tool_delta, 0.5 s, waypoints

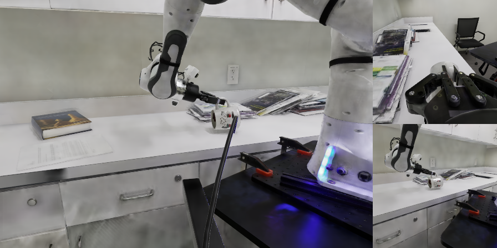R 147 200 994, 94 29 16, 17 2 -99, 17. Camera 334, 0 29 96, 100 0 0

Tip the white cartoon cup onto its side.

R488502503499503498483
